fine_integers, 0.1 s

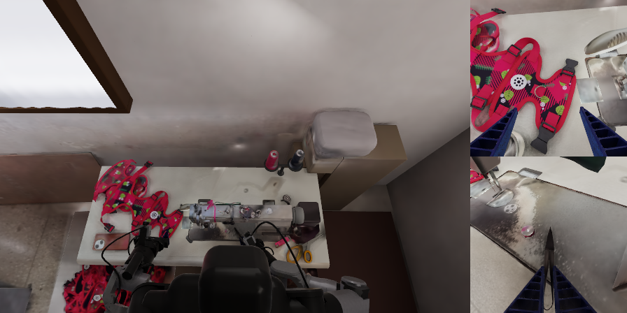R 267 -45 27, 63 53 -57, 58 -81 -10, 13. L 284 331 126, 76 -6 -64, -9 -100 0, 80. Camera 64 -34 1297, 45 2 -89, 1 -100 -1
26690,-4495,2689,-23962,-7077,-11954,1258,28392,33129,12572,28152,-1242,13097,8001

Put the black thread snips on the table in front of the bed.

26579,-4296,3413,-23873,-7129,-11993,0,28379,33124,12578,28159,-1250,13084,8032
